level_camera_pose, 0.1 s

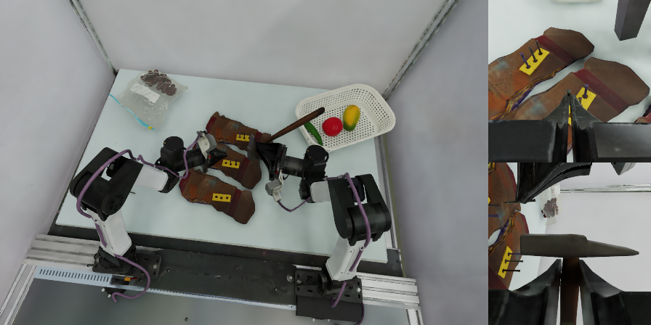R 64 793 461, -96 5 27, -4 -100 3, 20. L -53 864 478, 89 18 42, 42 5 -91, 1. Camera 955, 2 89 46, 100 -2 0
R516698365404505527496400503020 L487716369589518542542505409001

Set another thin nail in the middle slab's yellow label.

R516698365404505527496400503000 L486721369588522542543501410000
